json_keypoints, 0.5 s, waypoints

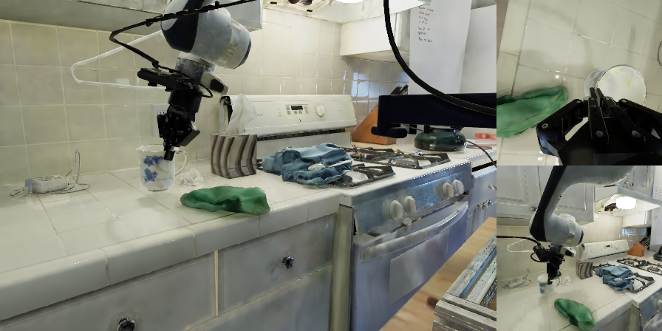R 660 274 114, 16 29 -94, 97 13 20, 6. Camera -28 669 249, 71 -67 -20, -69 -73 0
{"arm": {"points": [640.9, 239.3, 227.5, 647.2, 272.4, 111.6, 672.8, 275.7, 117.0]}}

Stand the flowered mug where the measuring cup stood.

{"arm": {"points": [632.9, 236.9, 271.5, 640.3, 269.0, 155.7, 660.0, 271.4, 159.3]}}
